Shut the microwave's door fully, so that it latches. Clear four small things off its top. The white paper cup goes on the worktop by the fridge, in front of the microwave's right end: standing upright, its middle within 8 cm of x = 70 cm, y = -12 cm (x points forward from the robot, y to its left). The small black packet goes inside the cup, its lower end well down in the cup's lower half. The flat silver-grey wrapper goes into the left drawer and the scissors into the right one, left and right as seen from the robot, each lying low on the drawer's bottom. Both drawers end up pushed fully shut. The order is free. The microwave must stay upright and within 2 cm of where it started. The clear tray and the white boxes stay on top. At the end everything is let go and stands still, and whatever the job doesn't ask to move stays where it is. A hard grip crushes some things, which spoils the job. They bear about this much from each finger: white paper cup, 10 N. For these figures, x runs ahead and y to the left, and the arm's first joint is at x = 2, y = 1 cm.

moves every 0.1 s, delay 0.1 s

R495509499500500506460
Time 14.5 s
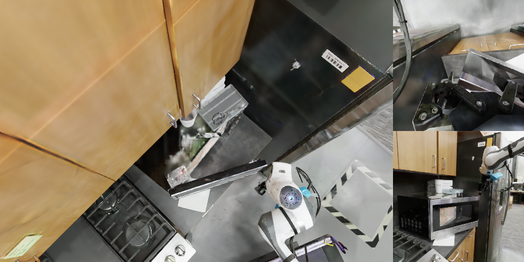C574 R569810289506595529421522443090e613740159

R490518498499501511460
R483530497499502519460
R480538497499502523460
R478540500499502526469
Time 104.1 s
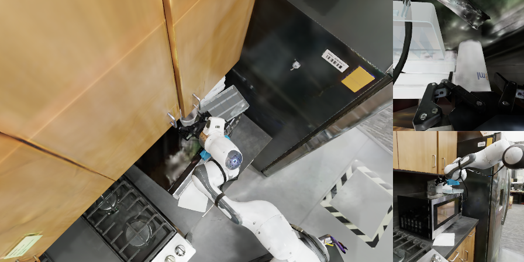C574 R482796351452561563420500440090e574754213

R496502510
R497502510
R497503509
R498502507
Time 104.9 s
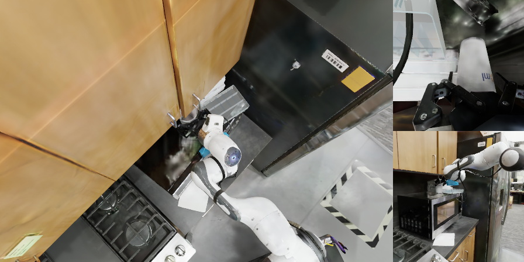C574 R481797354452560563420500440090e573756215

R501500498
R501500498
R501500498
R501500498
R501500498
R501500498
R501500498
R502500498500500500488
R502500497500500500488
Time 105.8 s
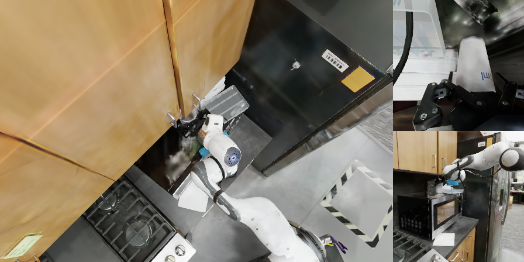C574 R481797354451560563420500439087e573756215

R503500497500500500491
R503500497
R503500497
R503500497
R503494497
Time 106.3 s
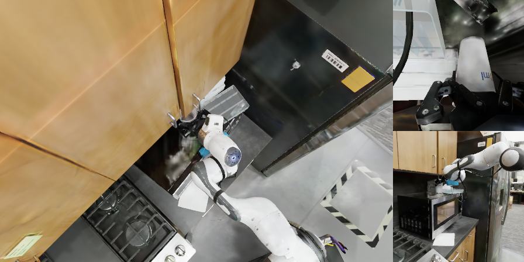C574 R481797354451560563420500439078e573755215

R503489497
R503483496
R503481496
R507481491
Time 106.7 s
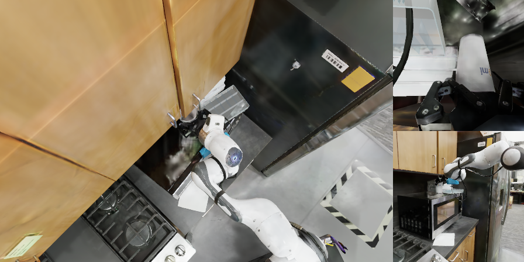C574 R481793352451560563421499439078e574754214

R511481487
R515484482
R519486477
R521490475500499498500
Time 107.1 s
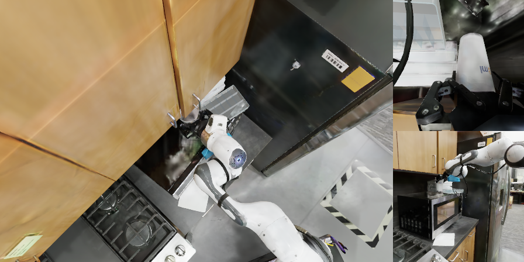C574 R484787349450559563421499439078e577751210

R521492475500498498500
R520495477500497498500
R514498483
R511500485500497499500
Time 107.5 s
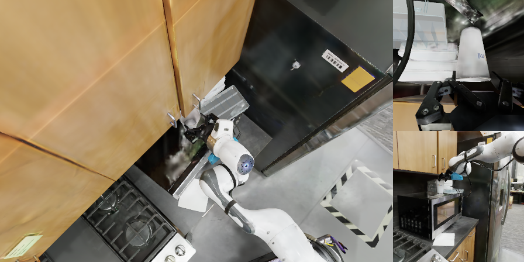C574 R489784343449560562422500437078e582747205

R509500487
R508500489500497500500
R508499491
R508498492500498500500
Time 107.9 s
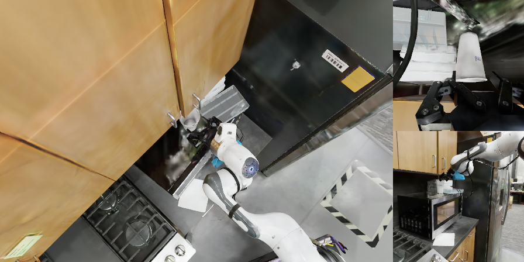C574 R491784339448560560424500435078e585745202

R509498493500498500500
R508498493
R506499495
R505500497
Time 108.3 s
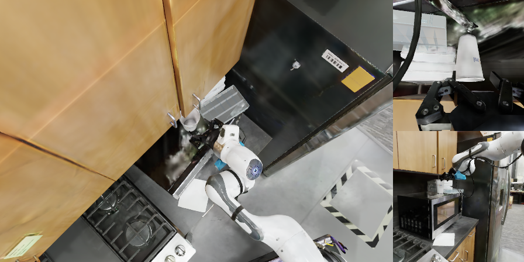C574 R493784337447560559426500433078e587744201

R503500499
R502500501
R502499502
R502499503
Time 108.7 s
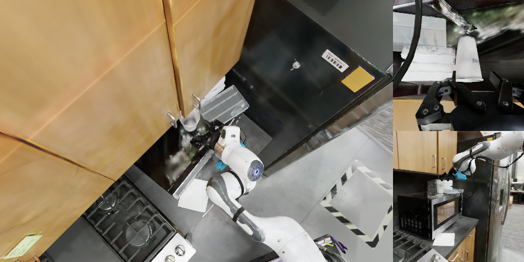C574 R493784336447560559426500433078e588743200

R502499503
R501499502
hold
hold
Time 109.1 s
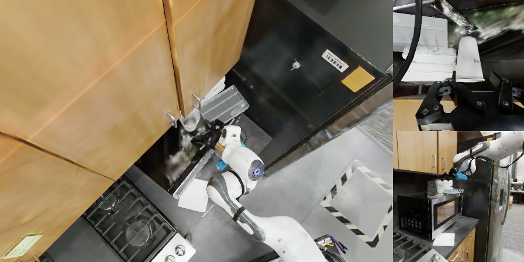C574 R494784337447560559425500433078e588743200

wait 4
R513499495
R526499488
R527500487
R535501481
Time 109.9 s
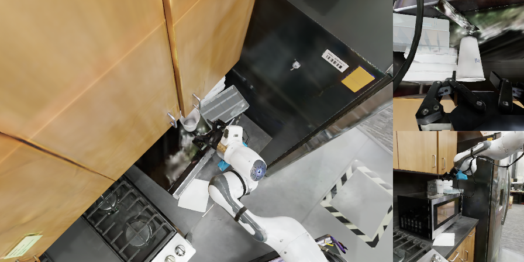C574 R497783336447560559425500433078e590742198

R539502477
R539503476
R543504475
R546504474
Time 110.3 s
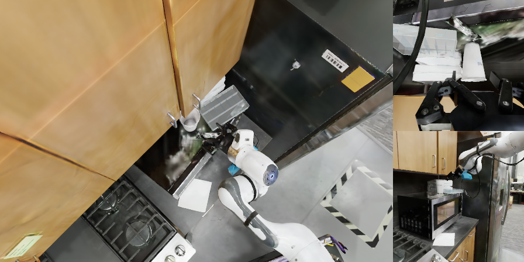C574 R507783331446560559426499433078e596740192

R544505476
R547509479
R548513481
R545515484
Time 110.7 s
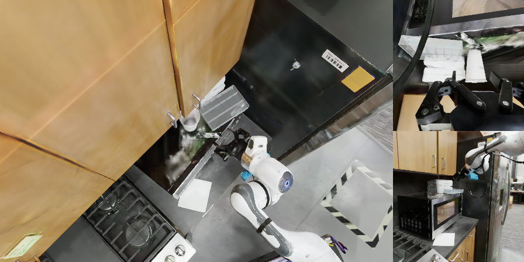C574 R519784326446560559426500433078e603738185

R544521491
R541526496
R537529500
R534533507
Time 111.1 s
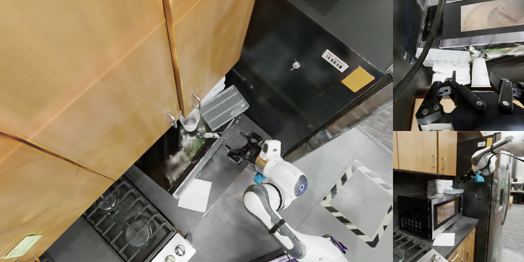C574 R532790325446561558426499433078e609738182

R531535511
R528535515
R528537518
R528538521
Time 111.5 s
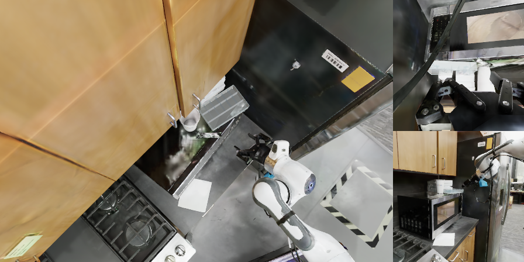C574 R541800327445560557427497432078e610738184

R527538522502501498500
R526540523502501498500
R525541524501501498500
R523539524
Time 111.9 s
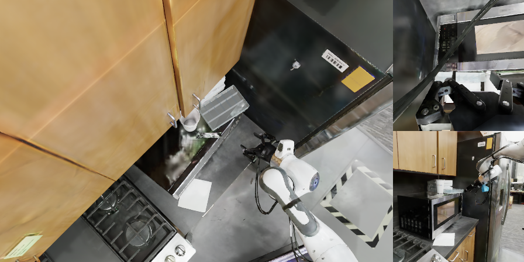C574 R549811331444560558427498432078e608739188

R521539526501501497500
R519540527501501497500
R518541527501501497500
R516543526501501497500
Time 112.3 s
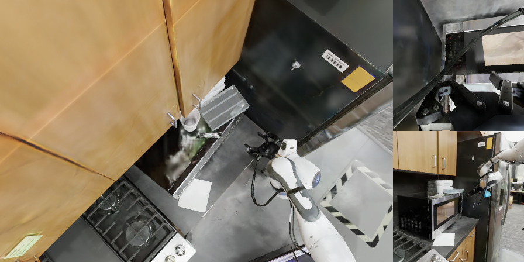C574 R554823335444559558427497432078e603740194

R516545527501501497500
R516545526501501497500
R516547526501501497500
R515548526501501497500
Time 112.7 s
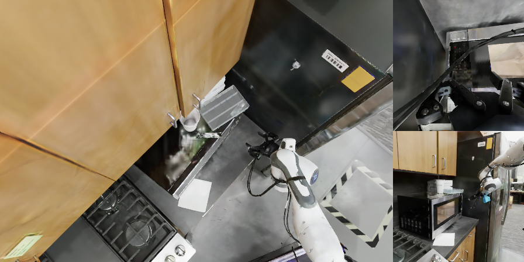C574 R557835339444559558427497432078e595742202

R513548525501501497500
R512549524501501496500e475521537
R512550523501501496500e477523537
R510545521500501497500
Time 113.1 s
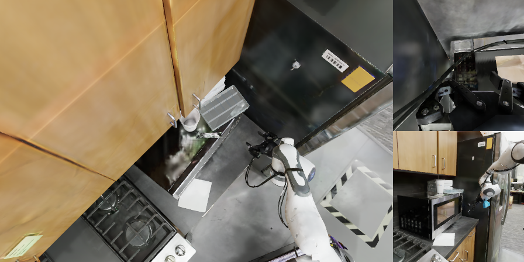C574 R560849343445559559426498432078e588747210

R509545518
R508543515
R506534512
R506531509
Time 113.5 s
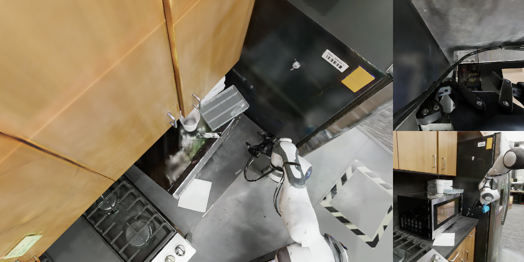C574 R561861346445559559426498433078e584752217

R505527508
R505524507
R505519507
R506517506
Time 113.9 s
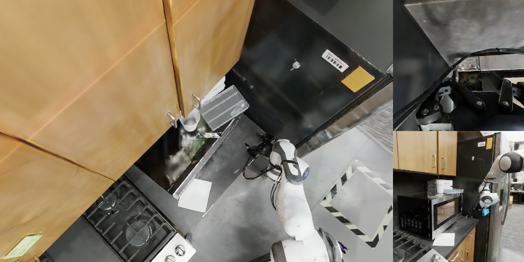C574 R561867346445560559426498433078e582755220

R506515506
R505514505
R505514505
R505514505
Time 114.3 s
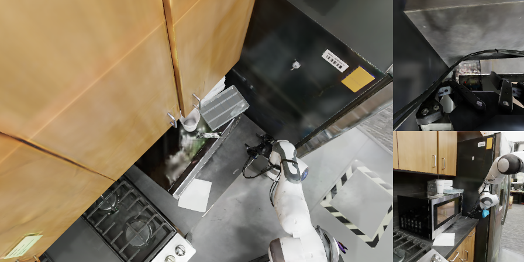C574 R561870346445559559426498433078e581756222

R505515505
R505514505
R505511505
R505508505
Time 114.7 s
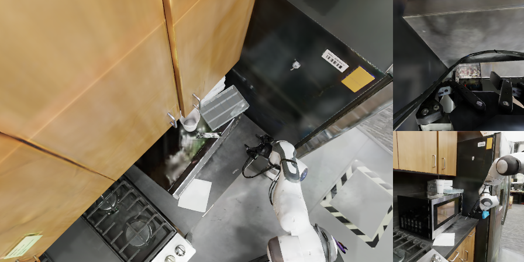C574 R561873346445560559426498433078e580757223

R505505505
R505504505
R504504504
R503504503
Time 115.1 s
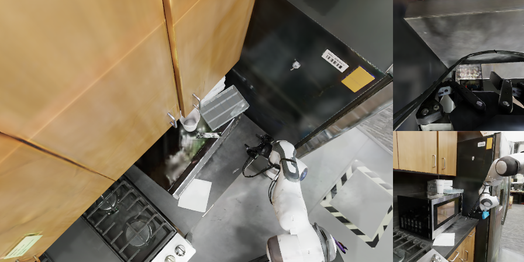C574 R562874347446560559426499433078e580758224

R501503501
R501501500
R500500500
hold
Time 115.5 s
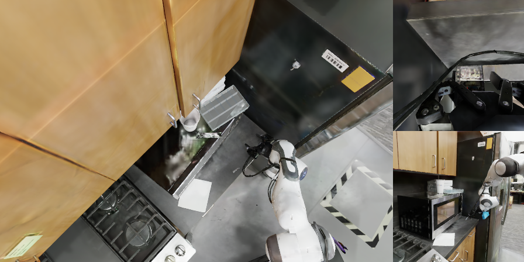C574 R562874347446560559426499433078e580759225

hold
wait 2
R501484496500499500512
R501469493501498500512
R501448488501497501509
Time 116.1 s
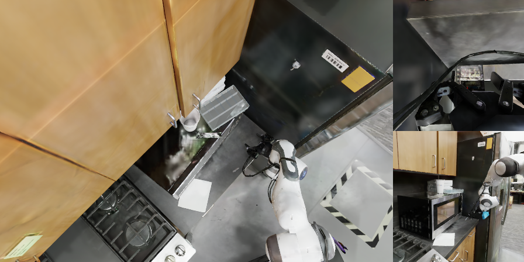C574 R562873348446560559427500432090e581757223

R501430482501496502500
R500421475501496503500
R498418469500496504500
R491421463499497504500
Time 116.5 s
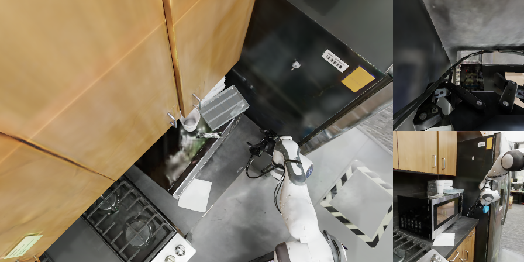C574 R563853347443558559430504429090e587750215

R486425460498498504500
R478430458497499504500
R474434457497499504500
R468439456497500504500
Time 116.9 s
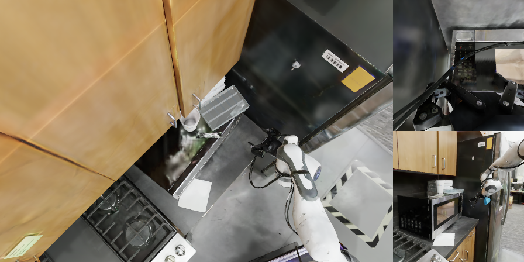C574 R558830341442556559431504428090e597742201

R465442455496501503500
R462444455496501503500
R461445456496502502500
R460448459496502502500
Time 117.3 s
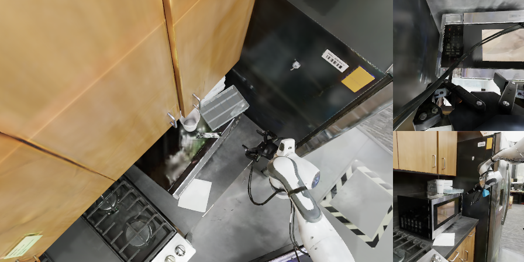C574 R547811332441555559431504428090e606739190

R458451462496503502500
R453457469496503502500
R450463476496504502500
R452477487496504501500
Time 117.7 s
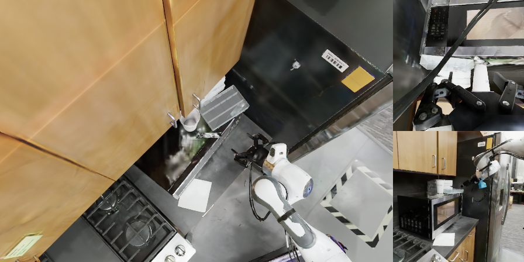C574 R532793323441555560430503429090e609738182

R455488498496504501500
R457495507496505501500
R458503517496505500500
R459509522497505500500
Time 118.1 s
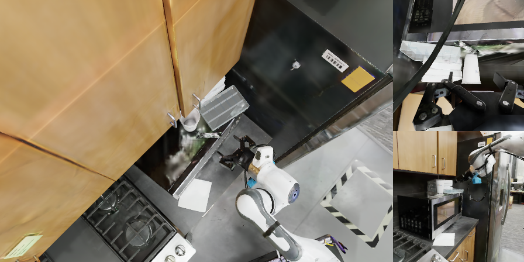C574 R518787321442554561429502430090e605738183

R462512523497505500500
R468512522497504500500
R479510518497504500500
R483508515497503501500
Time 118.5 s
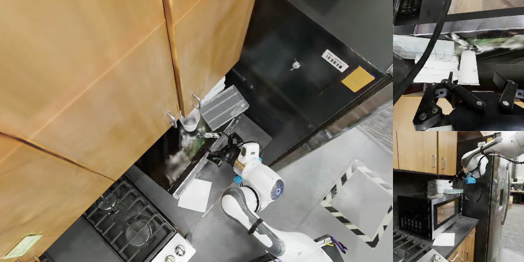C574 R507788325444555562427502432090e598739188

R486507513497503501500
R486507511497503501500
R487507510497503500500
R488508509497503500500
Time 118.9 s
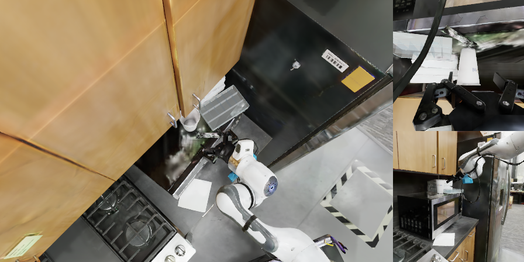C574 R503788328444555562426501432090e595740191

R489509508498502500500
R490509508498502500500
R490509508498502500500
R492508507497502501500
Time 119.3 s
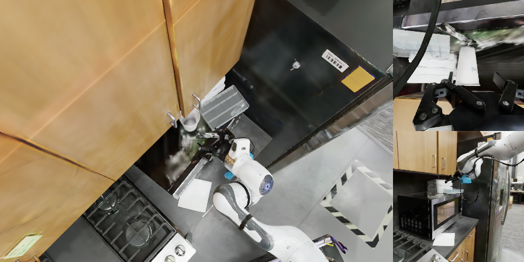C574 R501788329444555562426502433090e593740193

R494508505497502501500
R496508504497502501500
R497508503497502500500
R498508502497502500500
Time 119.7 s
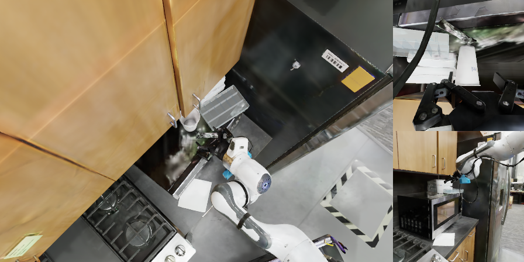C574 R500788330444555563426502433090e592741194

R498508502497502500500
R499507502
R500505502
R501503501
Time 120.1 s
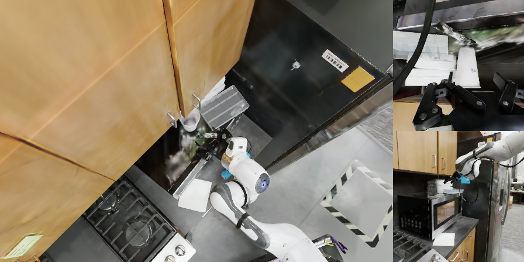C574 R499790330445556562425500434090e592741195

hold
hold
hold
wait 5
R500500498
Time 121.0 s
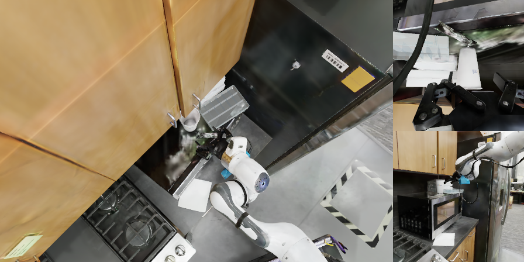C574 R499791331446556562425500434090e591741196

R492504506501500501500
R485509515503500503500
R478512523504500504500
R473515531506500504500
R472514534506500502500
R474511535506500501500
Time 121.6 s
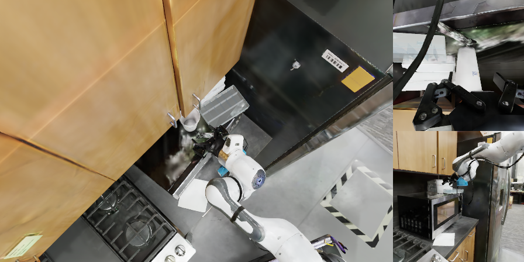C574 R493794335443554562425498434090e586744200

R482507529505501501500
R485503526505501501500
R486501523504501501500
R487500520504501501500
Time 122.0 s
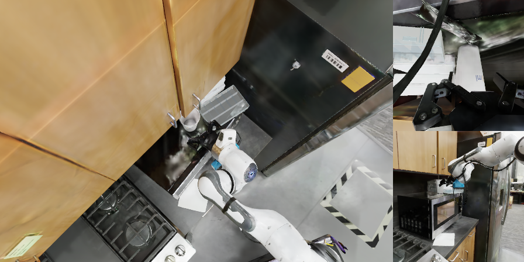C574 R488796342443553563425499434090e581747206

R490500516503501501500
R492501515
R492501513
R493501513
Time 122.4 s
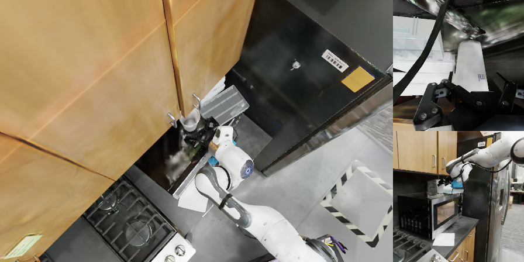C574 R486796345443551564425499434090e579749209

R492502513
R492503513
R492503511
R493503508
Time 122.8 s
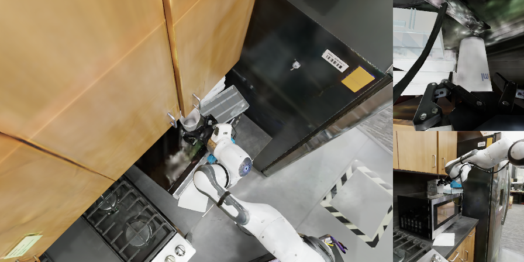C574 R484796347443551565425500434090e577751210

R494503506
R496503504
R497503503
R497503502
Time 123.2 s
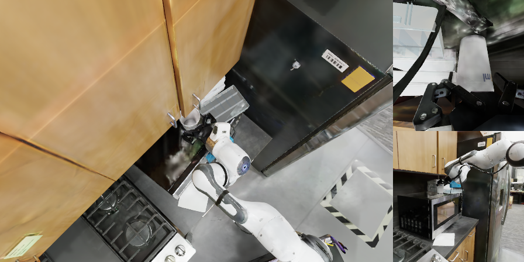C574 R484796348443550565425500434090e576752211

R498503502
R498502502
R498502501
hold
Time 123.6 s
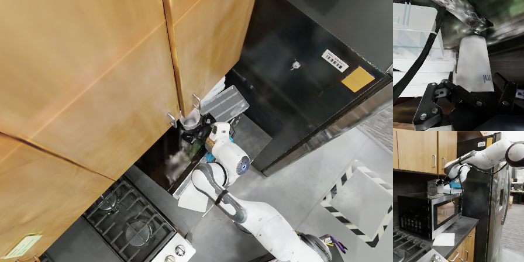C574 R483797349443551565425500434090e576752212

hold
hold
hold
hold
R501499500501500500488
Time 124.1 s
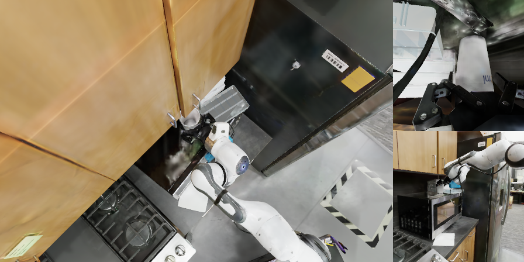C574 R483797349443551565425500434090e575752212

R501499501501500500488
R501499501501500500490
R502499501
R502499501
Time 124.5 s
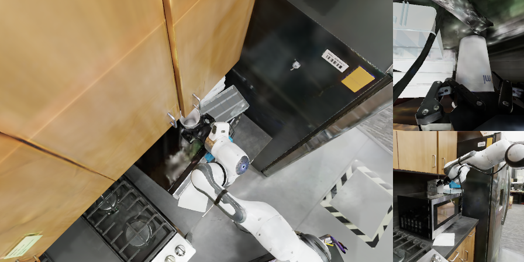C574 R483797349443550565425500434077e575752212

R502499501
R501494501
R501490501
R501485501
R501483500
R500482497
R499482495
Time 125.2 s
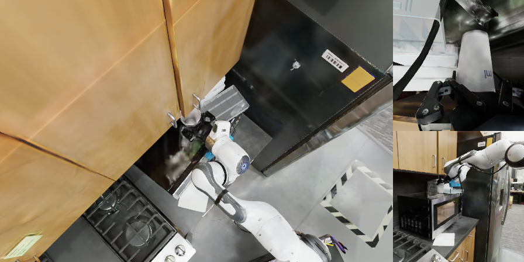C574 R483792351443548567424501435077e575752212

R501482491
R504482489497499500500
R504488489497499500500
R504493490497499499500
